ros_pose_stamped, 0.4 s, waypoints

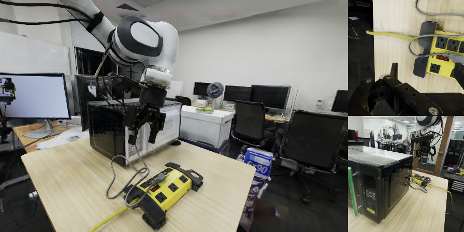R 482 -235 200, -31 0 -95, 95 6 -31, 80. Camera 224 -530 380, 79 57 -24, 59 -80 5
pose: {position: {x: 0.4816, y: -0.2348, z: 0.2002}, orientation: {x: -0.676, y: -0.720, z: 0.108, w: 0.116}}
gripper: {position: 0.0803}

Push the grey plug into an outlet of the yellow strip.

pose: {position: {x: 0.4922, y: -0.2357, z: 0.1796}, orientation: {x: -0.828, y: -0.548, z: 0.101, w: 0.062}}
gripper: {position: 0.0732}
